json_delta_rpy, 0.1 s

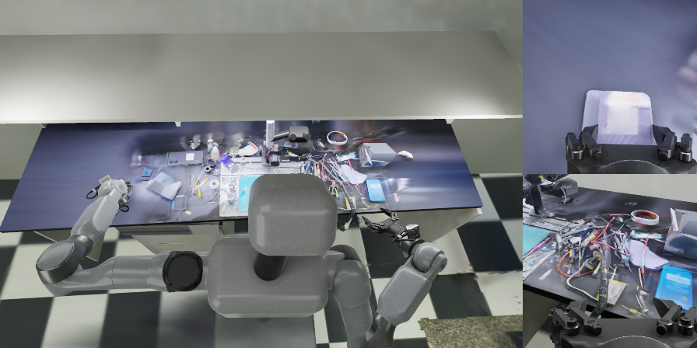R 296 -452 97, 75 31 -58, 39 -92 2, 89. L 442 663 32, 44 37 -82, 65 -76 0, 75. Camera -167 16 1283, 48 0 -87, -1 -100 0

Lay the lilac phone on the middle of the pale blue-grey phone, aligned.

{"left": {"position": {"x": 1.3, "y": -0.8, "z": -7.9}, "rotation": {"roll": -0.1, "pitch": 0.0, "yaw": -0.8}, "grip": 0.69}}
